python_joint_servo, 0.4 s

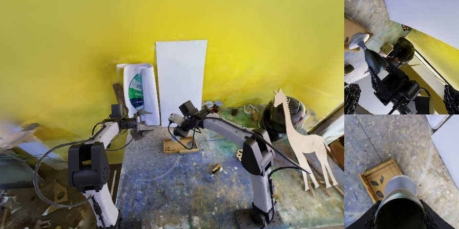R joints 33 120 105 -44 -12 -24, 422 11 146, 30 45 -84, 86 -51 3, 41. L joints 0 112 85 -22 65 -85, 458 155 207, 27 -91 -32, 70 -4 71, 93. Camera -59 71 810, 68 -5 -73, -9 -100 -2
right.servo_j([0.583, 2.100, 1.828, -0.759, -0.214, -0.418])
right.gripper.move(0.041)
left.servo_j([0.001, 1.960, 1.479, -0.375, 1.130, -1.487])
left.gripper.move(0.093)

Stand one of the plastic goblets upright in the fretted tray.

right.servo_j([0.585, 2.170, 1.906, -0.926, -0.181, -0.447])
right.gripper.move(0.035)
left.servo_j([0.002, 1.966, 1.483, -0.380, 1.127, -1.488])
left.gripper.move(0.094)
